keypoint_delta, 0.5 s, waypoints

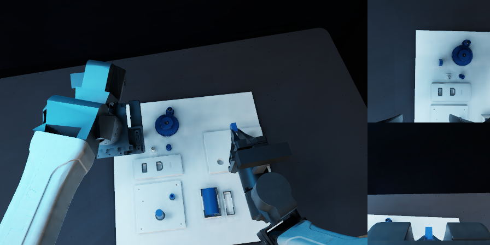R 118 660 278, -19 7 98, 98 1 19, 9. L -134 618 219, -4 94 35, 99 -1 13, 73. Camera 769, 0 91 42, 100 0 0

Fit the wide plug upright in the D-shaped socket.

R449498428524511505507510499 L500500500
